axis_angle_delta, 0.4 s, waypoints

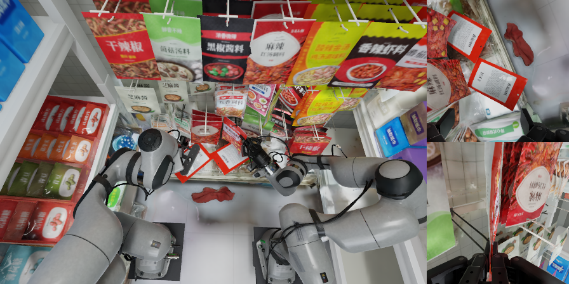R 472 -106 343, 68 68 28, -70 71 -4, 5. L 326 162 411, 27 -12 -95, -87 40 -30, 90. Camera -37 23 1277, 45 1 -89, 4 -100 1

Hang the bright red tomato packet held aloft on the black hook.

right position: 1.8 -0.5 -1.2; rotation: 0.40 -0.11 0.91 1.0; gripper: 0.0
left position: 0.0 0.0 0.0; rotation: 0.76 -0.62 0.20 0.1
